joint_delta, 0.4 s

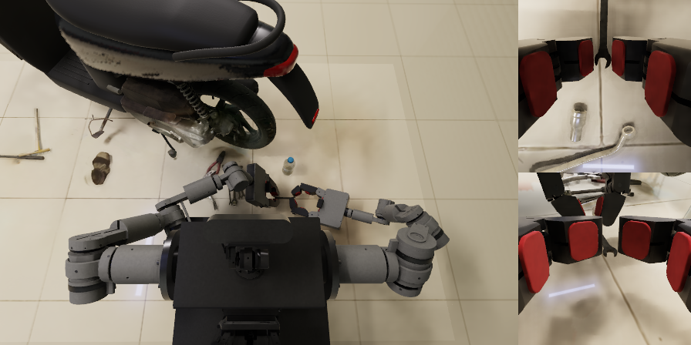R joints 135 -52 -51 43 -126 -70 12, 352 -188 65, 35 86 -37, 93 -36 4, 2. L joints -113 -113 152 -53 -24 61 33, 357 -119 38, -2 -46 -89, -100 7 -1, 28. Camera -28 -15 1425, 36 -1 -93, 0 -100 1

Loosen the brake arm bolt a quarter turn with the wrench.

R501500500502501503498498 L500500500499499500500472
